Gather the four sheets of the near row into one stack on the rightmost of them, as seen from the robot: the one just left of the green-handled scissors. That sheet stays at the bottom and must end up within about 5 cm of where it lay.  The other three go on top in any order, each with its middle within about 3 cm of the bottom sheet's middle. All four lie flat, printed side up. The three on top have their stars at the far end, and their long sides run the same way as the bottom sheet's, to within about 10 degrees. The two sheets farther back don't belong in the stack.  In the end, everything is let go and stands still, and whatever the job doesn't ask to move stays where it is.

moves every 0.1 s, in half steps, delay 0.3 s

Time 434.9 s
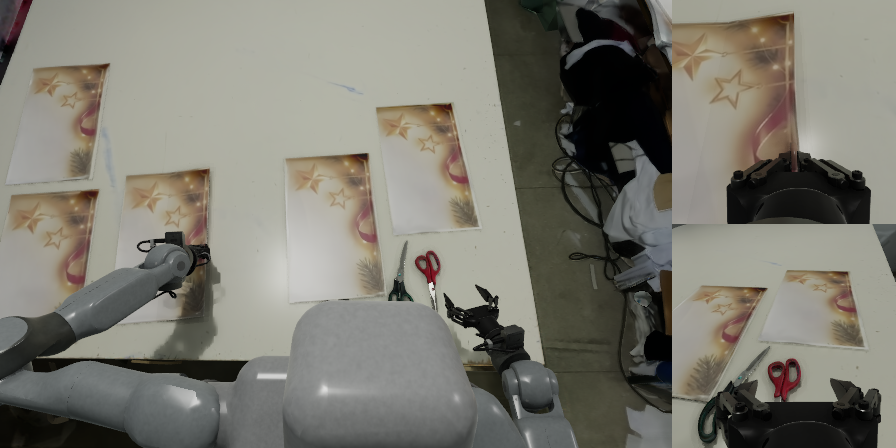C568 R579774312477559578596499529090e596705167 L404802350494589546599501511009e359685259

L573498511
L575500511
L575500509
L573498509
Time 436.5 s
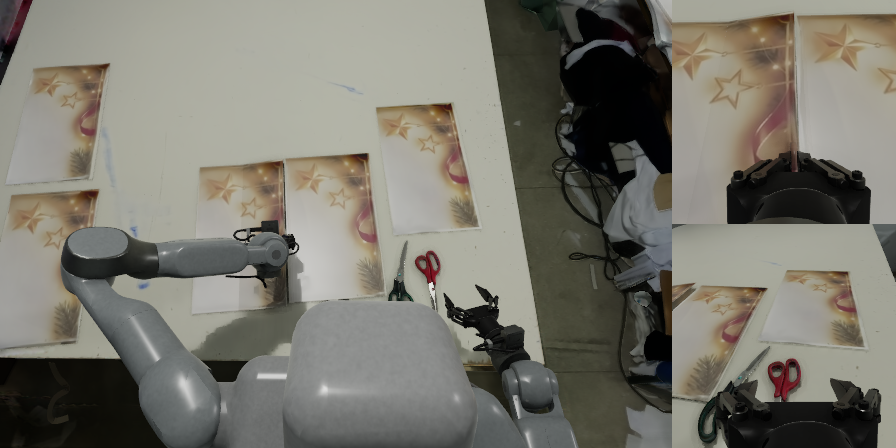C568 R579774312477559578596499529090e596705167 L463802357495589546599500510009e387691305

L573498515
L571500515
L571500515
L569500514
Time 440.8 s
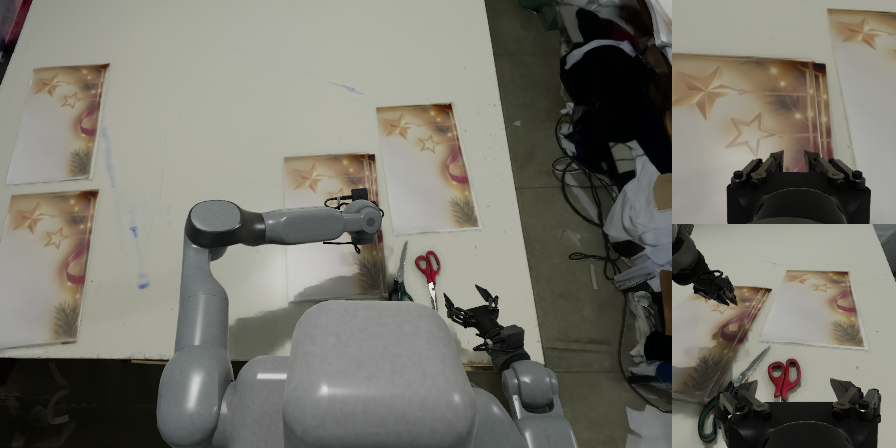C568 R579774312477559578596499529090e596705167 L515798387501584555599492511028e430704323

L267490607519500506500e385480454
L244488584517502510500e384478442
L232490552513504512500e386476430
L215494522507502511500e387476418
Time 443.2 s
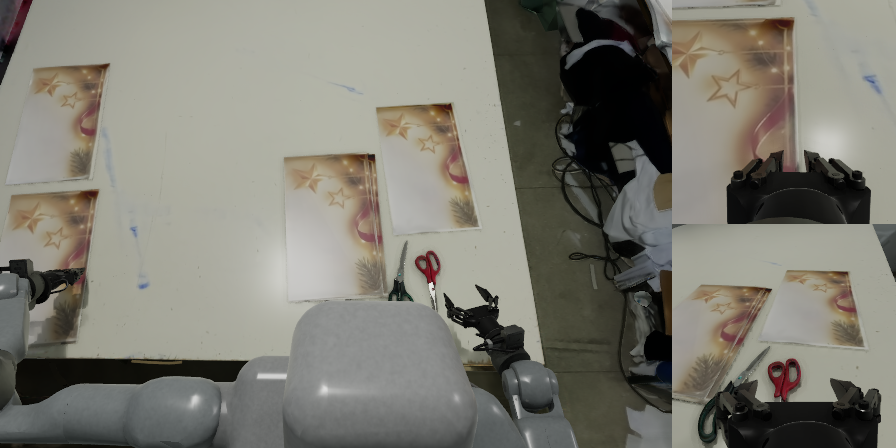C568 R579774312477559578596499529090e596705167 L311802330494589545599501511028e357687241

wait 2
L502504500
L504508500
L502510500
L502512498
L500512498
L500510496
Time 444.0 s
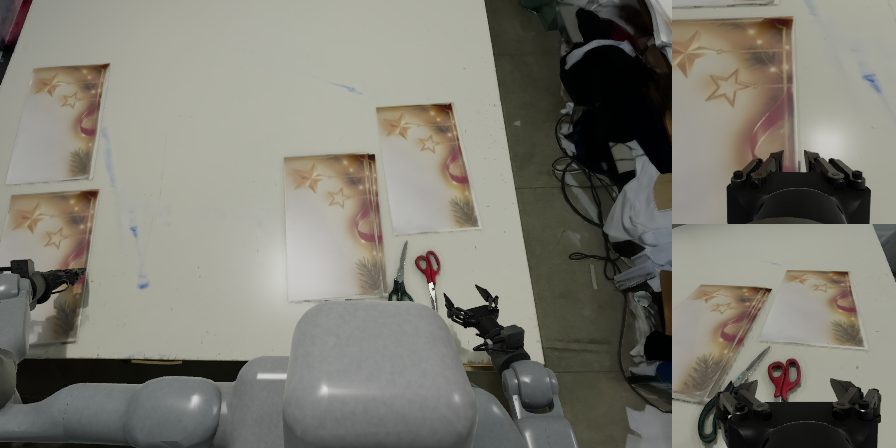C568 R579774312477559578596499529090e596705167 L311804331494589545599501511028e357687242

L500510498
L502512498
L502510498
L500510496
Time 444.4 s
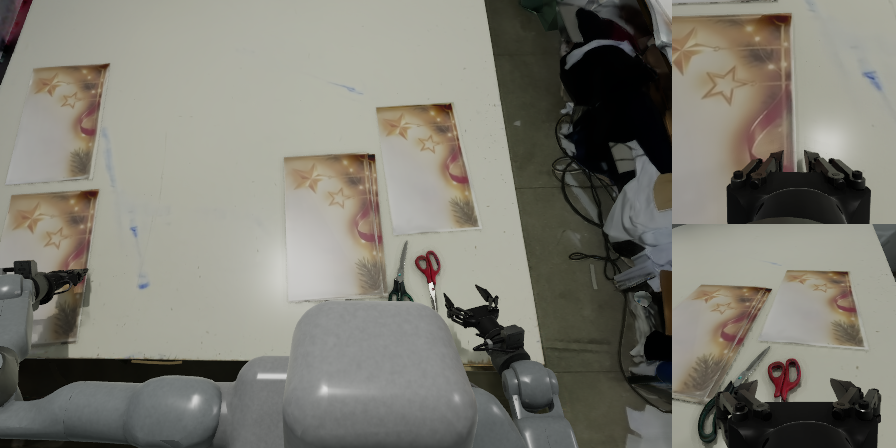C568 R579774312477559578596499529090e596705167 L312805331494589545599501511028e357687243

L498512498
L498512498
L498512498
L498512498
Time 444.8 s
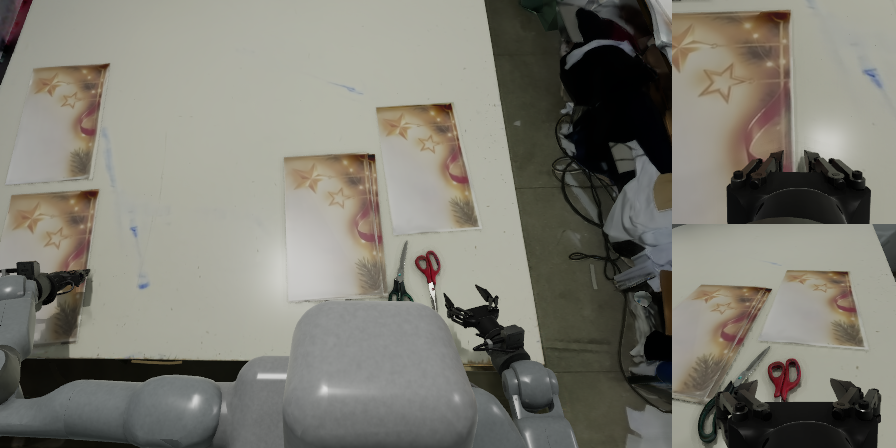C568 R579774312477559578596499529090e596705167 L312807331494589545599501511028e357688244

L498512498
L500500500
L500500500500500500500
hold
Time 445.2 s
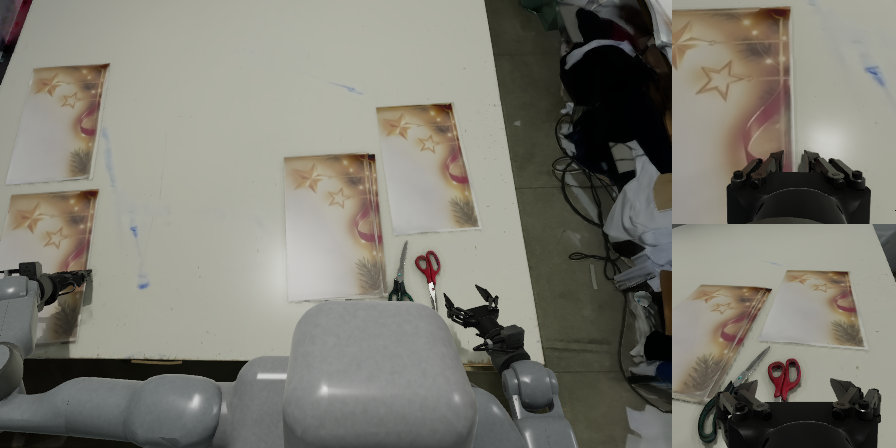C568 R579774312477559578596499529090e596705167 L312809331494589546599501511027e357688245

hold
L500502498500500500472
L500502498500500500472
L500502498500500500483
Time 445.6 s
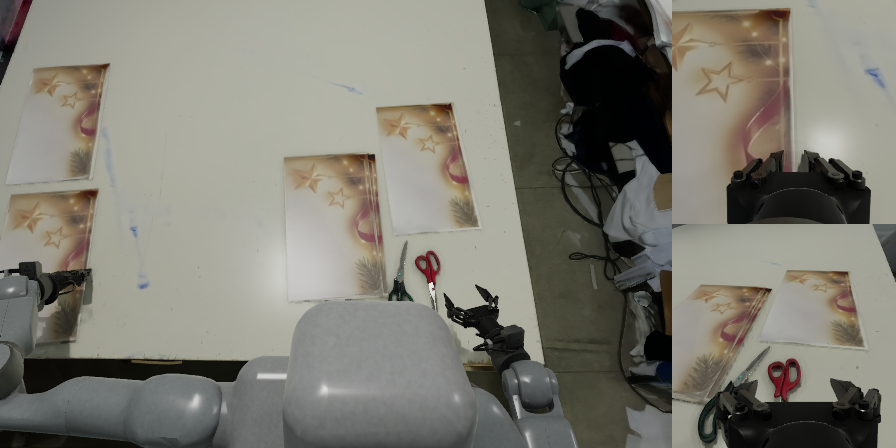C568 R579774312477559578596499529090e596705167 L312809332494589546599501511027e357688246

L500500498500500500492
L500500500500500500492
L500500500500500500492
hold
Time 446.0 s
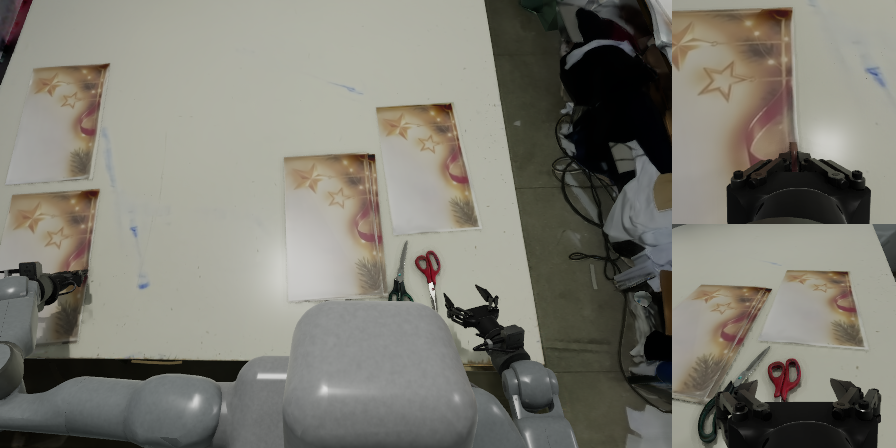C568 R579774312477559578596499529090e596705167 L312809331494589546599501511009e357688246

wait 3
L500486500
L500474500
L509460505
L523456511
L546468518
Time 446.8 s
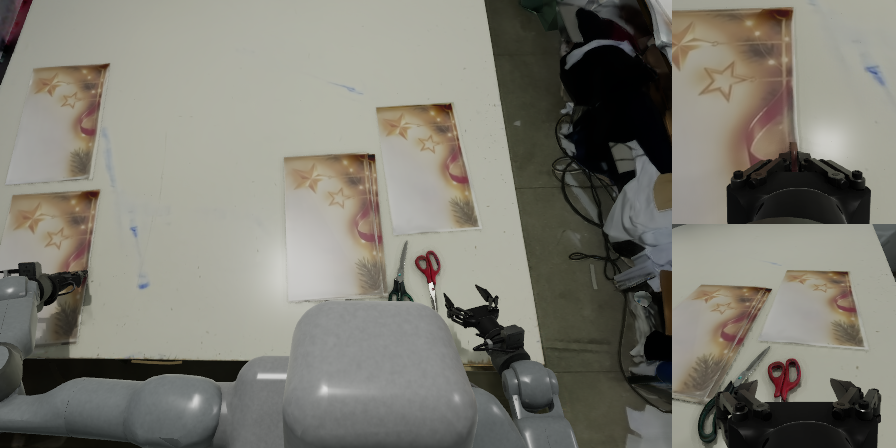C568 R579774312477559578596499529090e596705167 L311807330494589545599501511009e357687243

L568484520
L580494520
L578496520
L576496519
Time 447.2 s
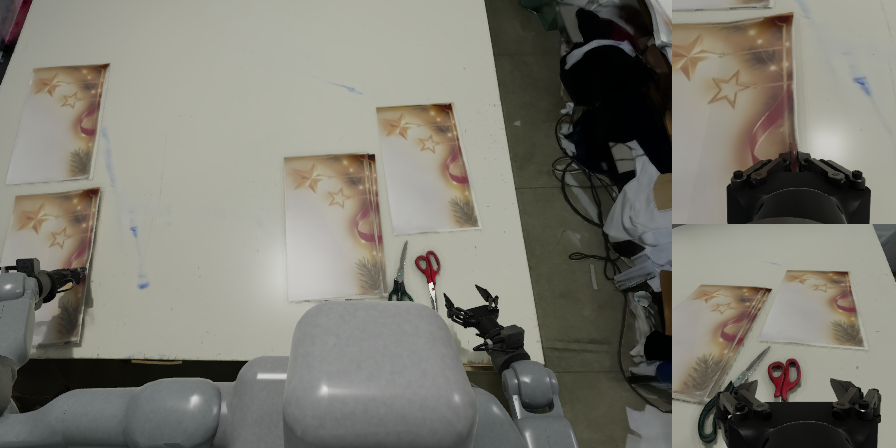C568 R579774312477559578596499529090e596705167 L319801332493589545599502512009e357686236

L576496517
L577496515
L577496515
L576496517
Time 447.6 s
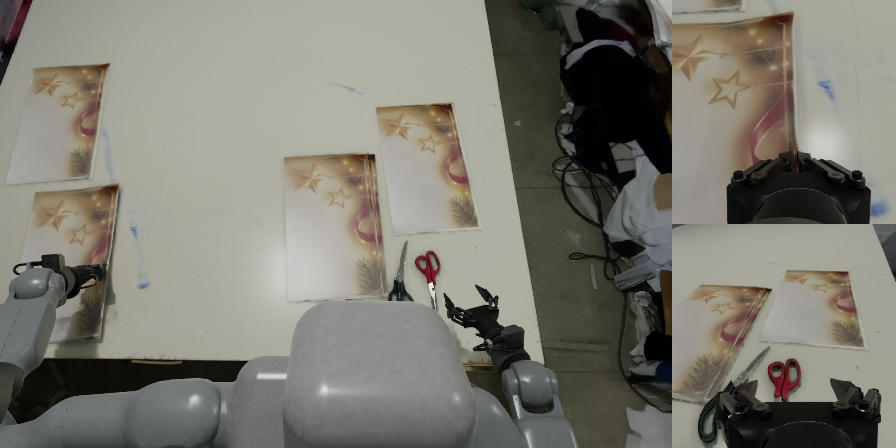C568 R579774312477559578596499529090e596705167 L333801334493589545599502512009e357686232

L576496517500502496492
L577496515
L573496515
L577498515
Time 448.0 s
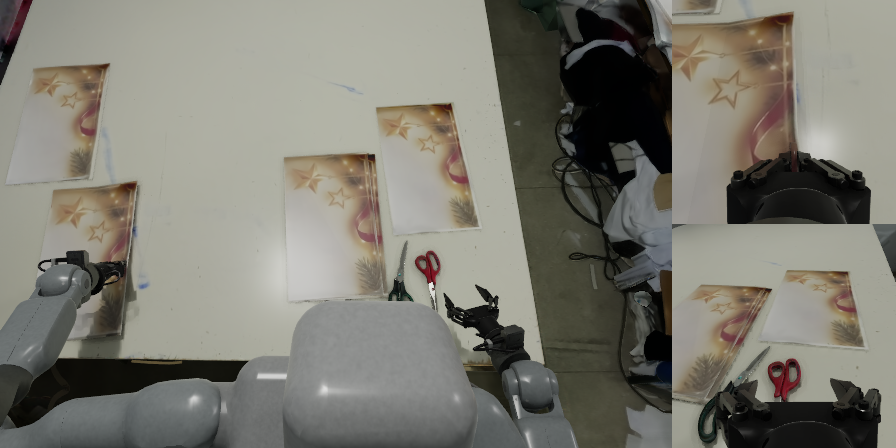C568 R579774312477559578596499529090e596705167 L347801337494589545599500511009e358686231

L577498515
L579498516
L577498515
L577498513
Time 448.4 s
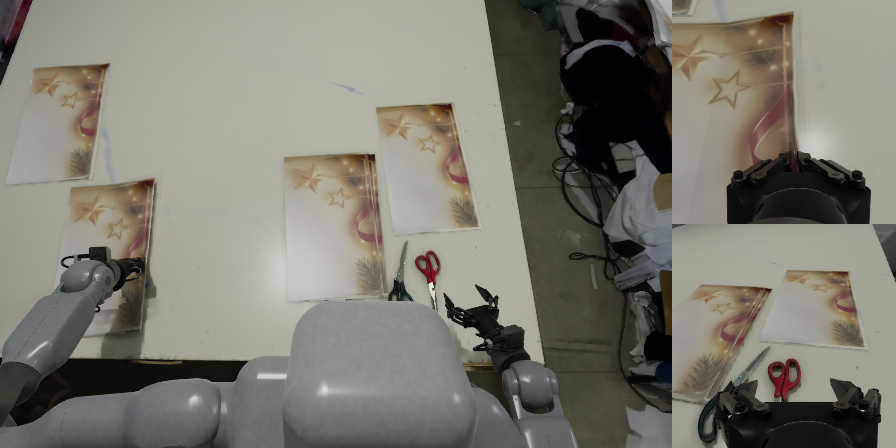C568 R579774312477559578596499529090e596705167 L361801339495589545599500512009e357686233

L577498513
L577498513
L577500513
L575502511
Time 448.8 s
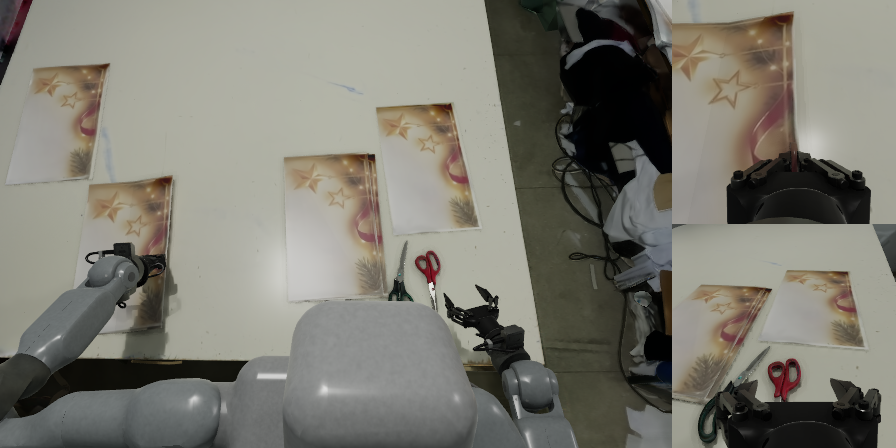C568 R579774312477559578596499529090e596705167 L375801342495589545599500512009e357687237

L575500509
L573500509
L575500511
L575500511
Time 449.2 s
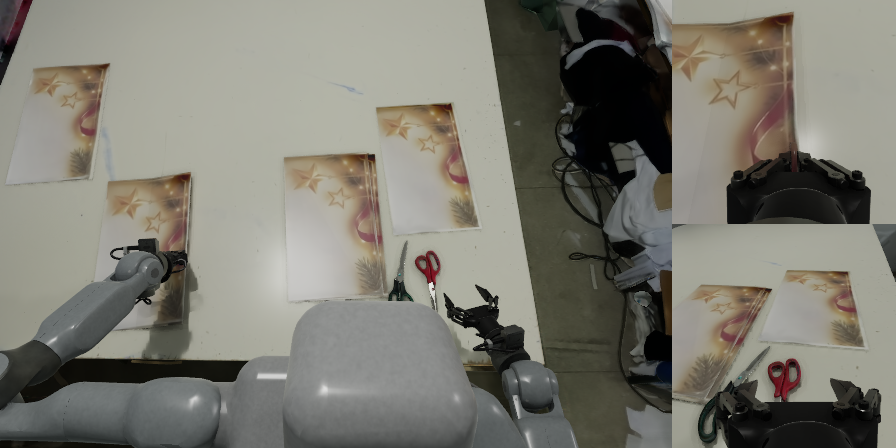C568 R579774312477559578596499529090e596705167 L389801345495589546599500512009e357687244

L575500509
L573500509
L573500511500502498492
L573500513
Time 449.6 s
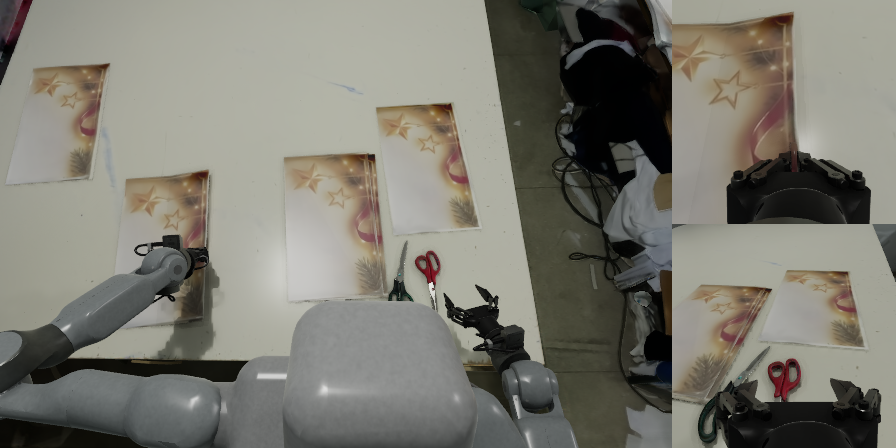C568 R579774312477559578596499529090e596705167 L404801347495589545599500512009e358688254

L573498513
L573498511
L573498513
L573498513
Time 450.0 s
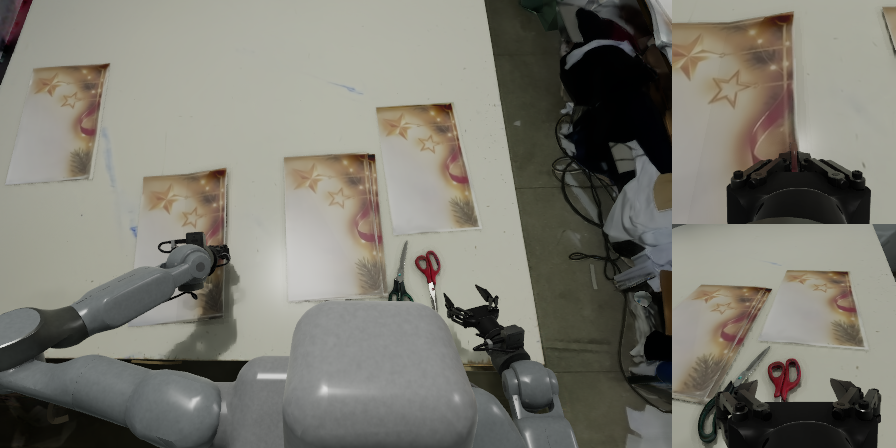C568 R579774312477559578596499529090e596705167 L418801349495589545599499511009e361689264

L573498513
L573498513
L573498513
L571498513e530522550
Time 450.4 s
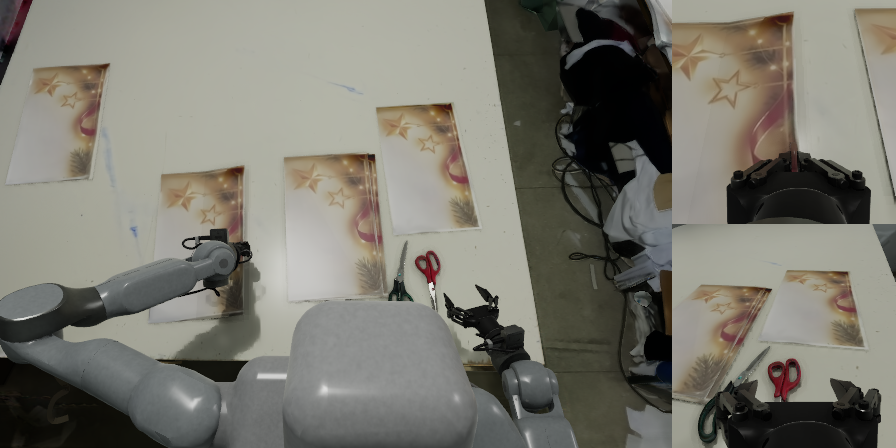C568 R579774312477559578596499529090e596705167 L432801351495589545599499511009e366692276

L569498514e532522548
L569498514500498498492
L571498517
L567500514
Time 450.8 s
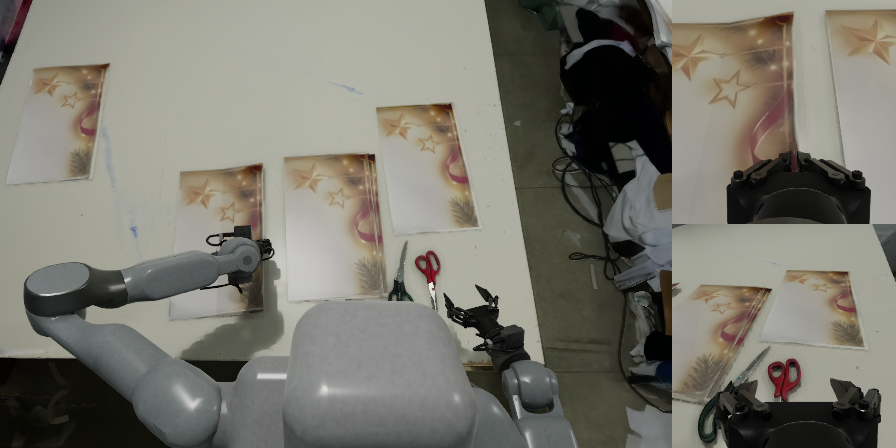C568 R579774312477559578596499529090e596705167 L447801353496589545599499511009e373695288

L569498514
L569498514
L569498516
L567500516
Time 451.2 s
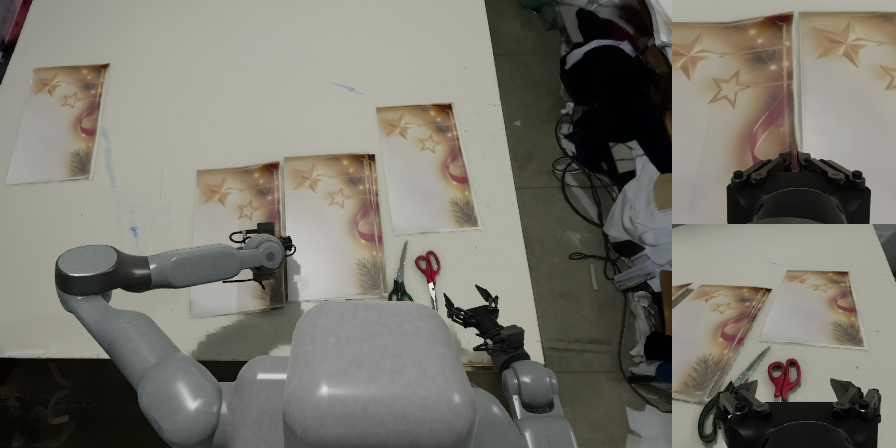C568 R579774312477559578596499529090e596705167 L461801356496589545599499511009e381699298

L567500516
L569498516
L569498516502500498492
L569498516
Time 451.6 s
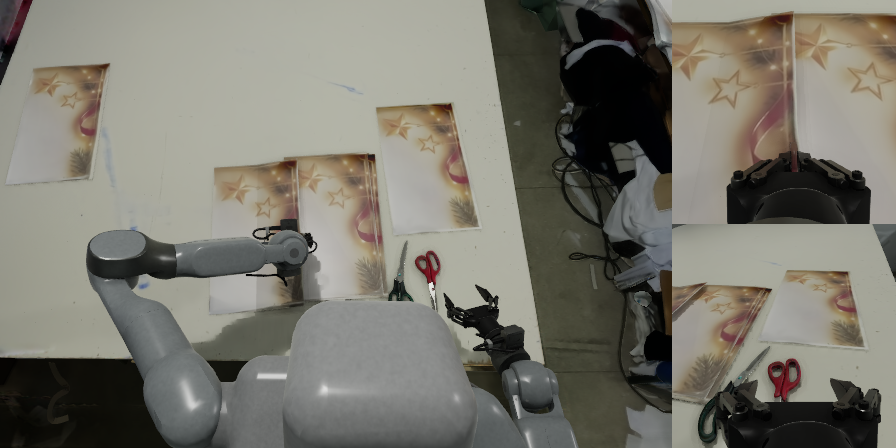C568 R579774312477559578596499529090e596705167 L475801358496589545599499511009e392702307

L567500514
L569498514e564498534
L569498516e565494532
L566498520
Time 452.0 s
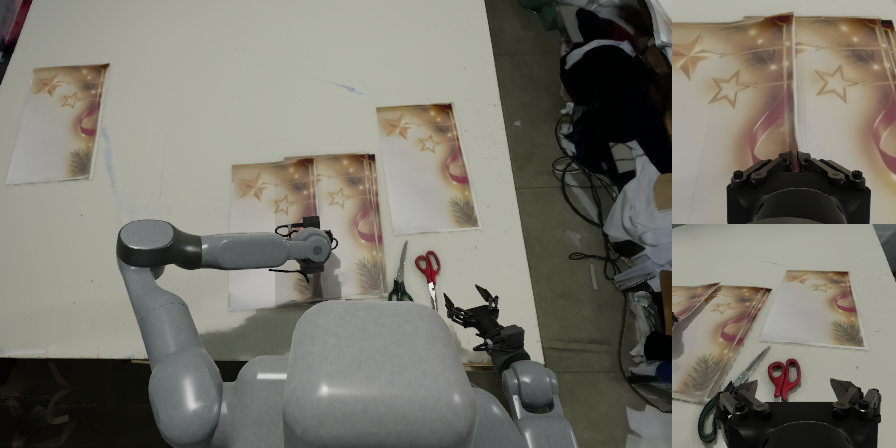C568 R579774312477559578596499529090e596705167 L489801360497589546599498511009e404705314

L564498518
L567500516
L567500516
L567504516
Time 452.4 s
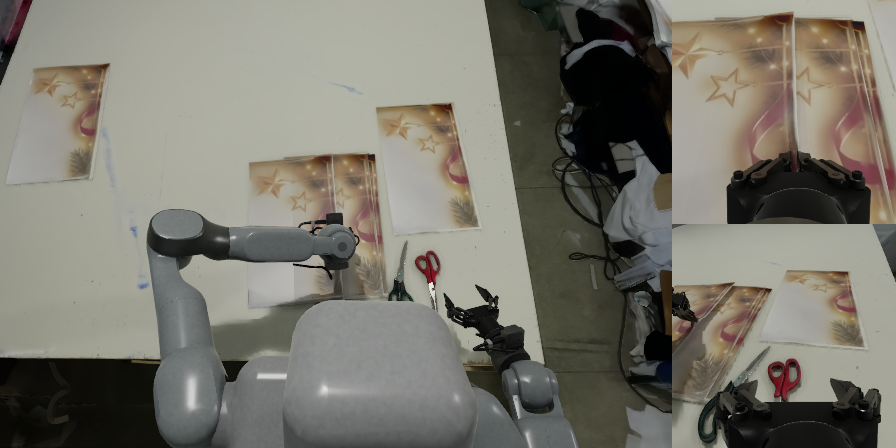C568 R579774312477559578596499529090e596705167 L503801363497589546599498511009e417706320

L563506516e561502511
L539506511e539498507
L529506512
L531508512
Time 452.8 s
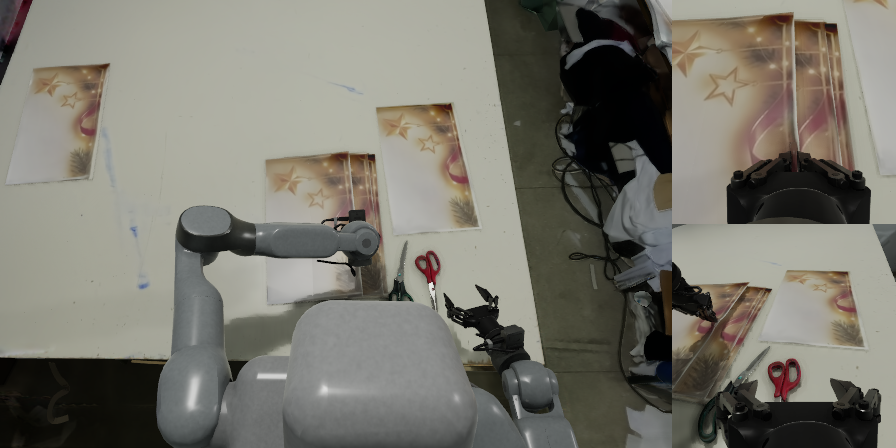C568 R579774312477559578596499529090e596705167 L517802365497589546599498511009e429708322

L535510506
L520506504
L515506506
L518506504498500498492
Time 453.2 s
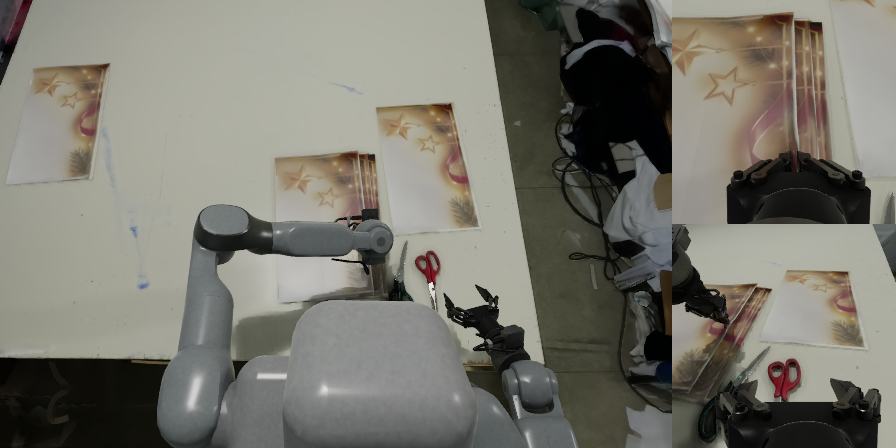C568 R579774312477559578596499529090e596705167 L524803366497589546599498511009e437709323

L520506502
L514504504
L514502502
L514502504
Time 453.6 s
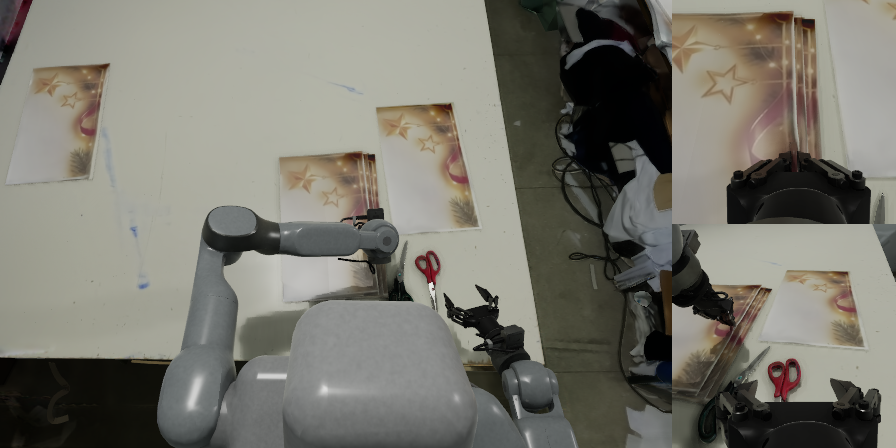C568 R579774312477559578596499529090e596705167 L526805367497589546599497511009e440710323

L514504504
L514504502
L510502501e505516495
L506500501e498514496
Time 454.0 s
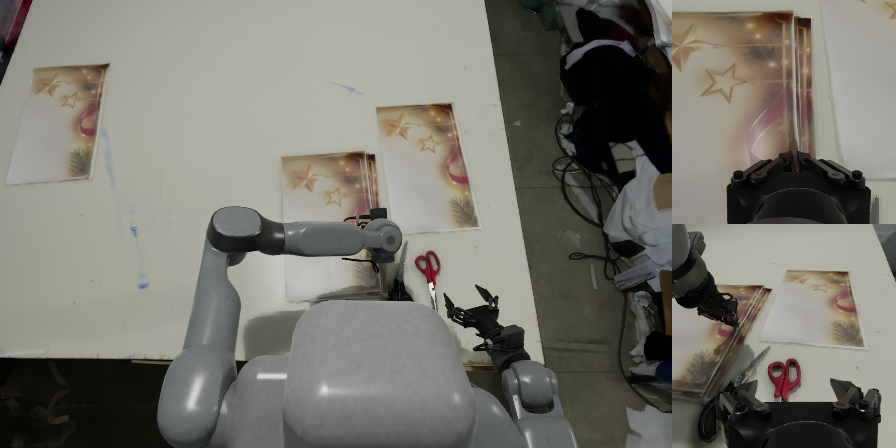C568 R579774312477559578596499529090e596705167 L529805368497589546599497511009e442711323

hold
L498498504
L498498504
L498498504
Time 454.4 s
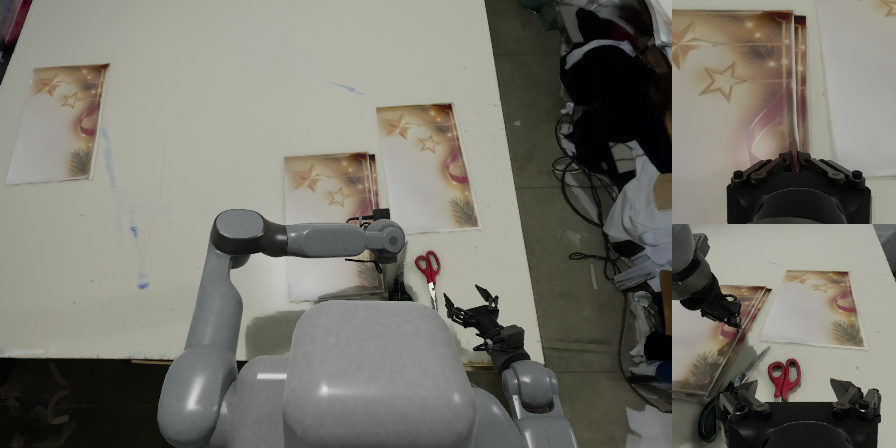C568 R579774312477559578596499529090e596705167 L530806367498589545599497511009e443713323

hold
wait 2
L500500502500500500520
L500500502500500500520
L500500500500500500516
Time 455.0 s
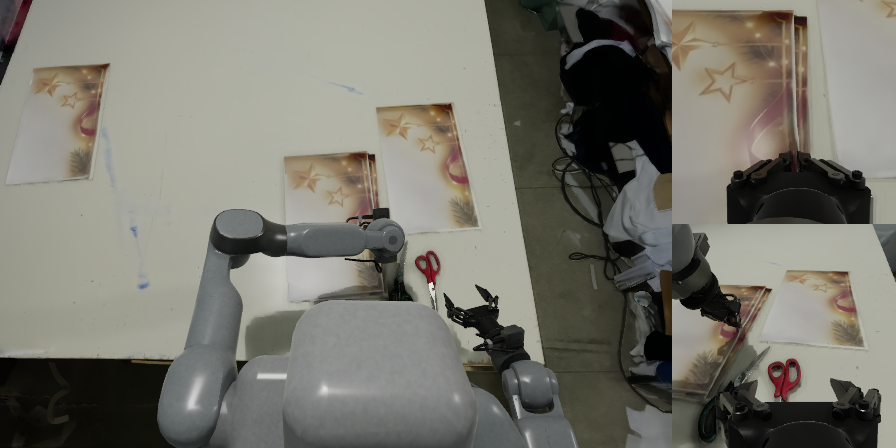C568 R579774312477559578596499529090e596705167 L530806368498589545599497511009e443713322

hold
hold
hold
hold
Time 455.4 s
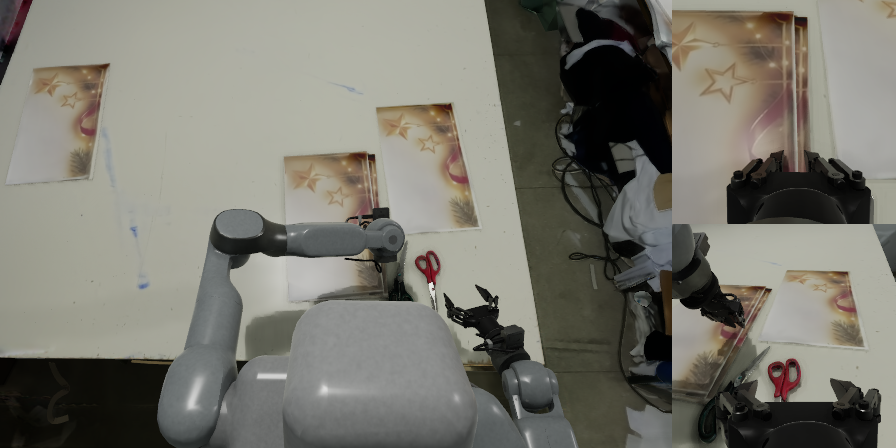C568 R579774312477559578596499529090e596705167 L530806368497589545599497511027e443713322

L500486500
L500472498
L502448496
L503434492
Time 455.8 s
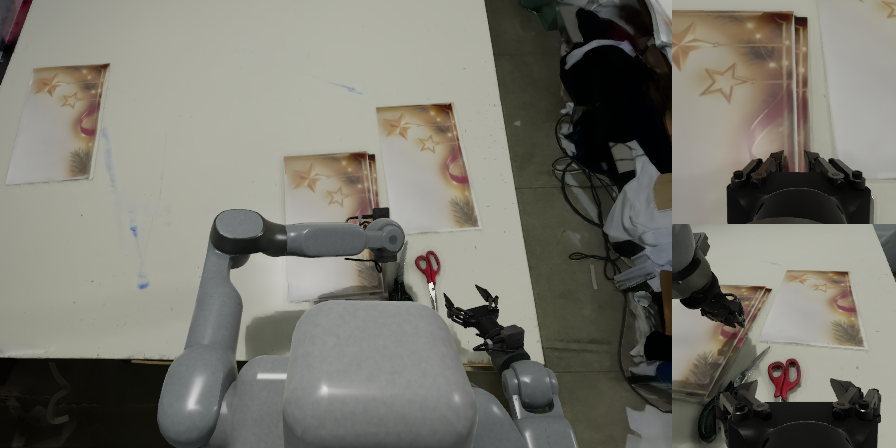C568 R579774312477559578596499529090e596705167 L529805368497589546599497511027e442711323

L503416488
L504408480
L506420481
L504436482e497438512
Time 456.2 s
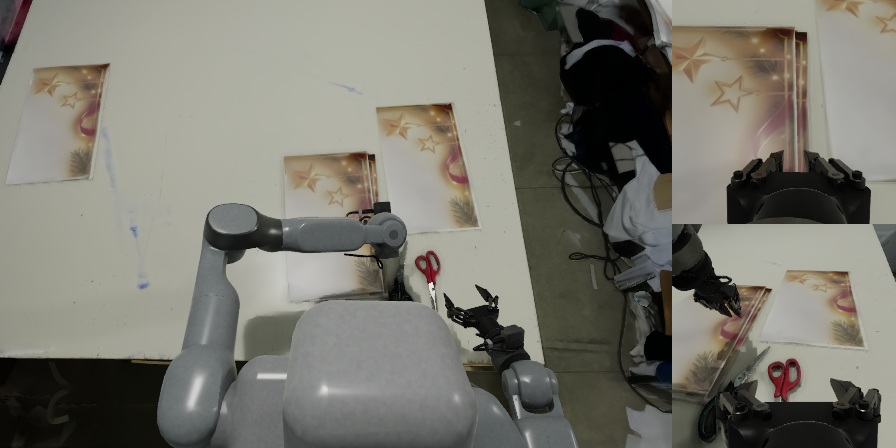C568 R579774312477559578596499529090e596705167 L529792367497589545599498512027e440706324

L501468490e499454508
L500486500
L501504494
L502504496
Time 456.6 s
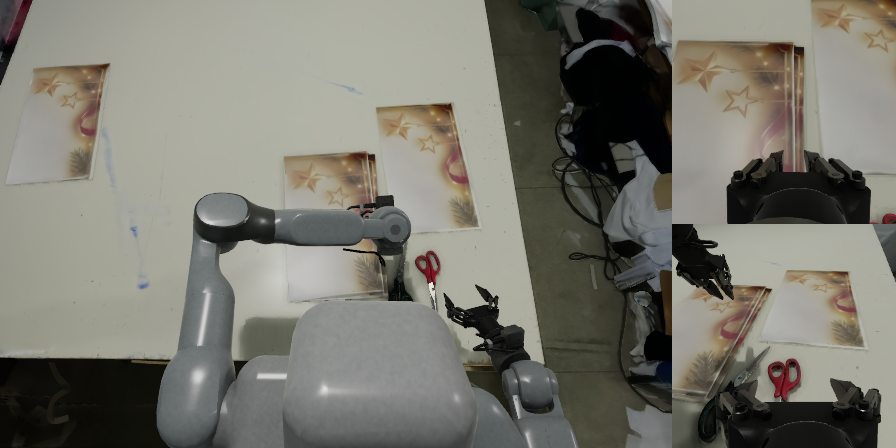C568 R579774312477559578596499529090e596705167 L529779365497589546599497512027e439698326

L502504496
L500504496
hold
hold
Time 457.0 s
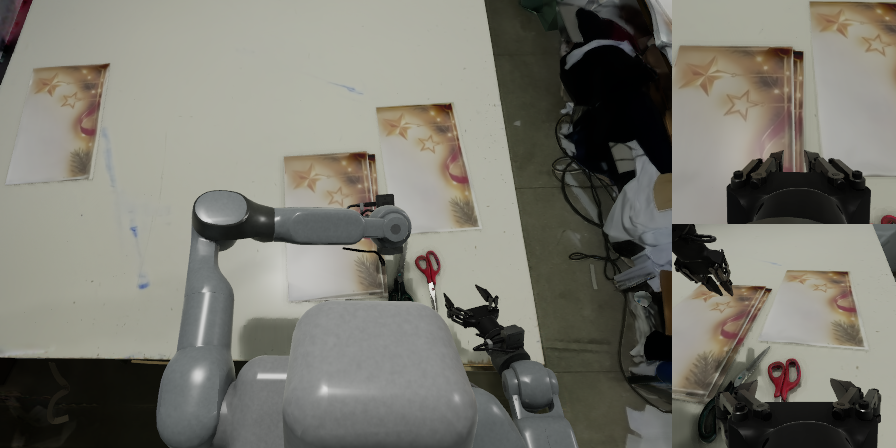C568 R579774312477559578596499529090e596705167 L529779364497589546599497511027e439696326

hold
hold
hold
hold
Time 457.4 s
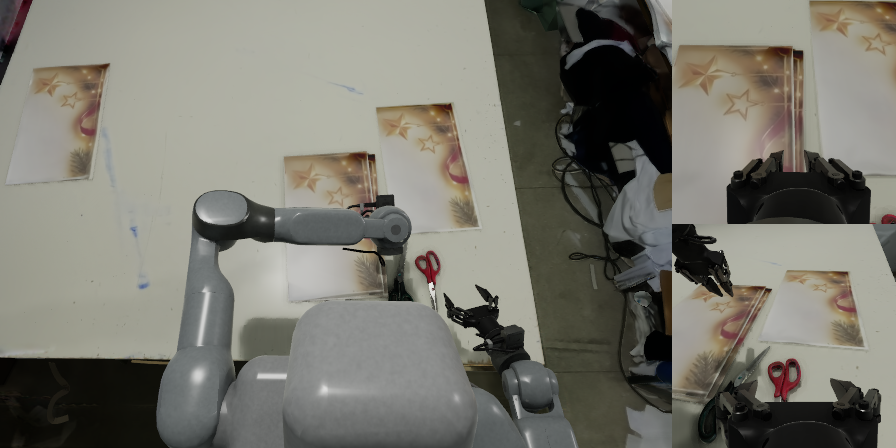C568 R579774312477559578596499529090e596705167 L529779364497589546599497511027e439696326

hold
hold
hold
hold
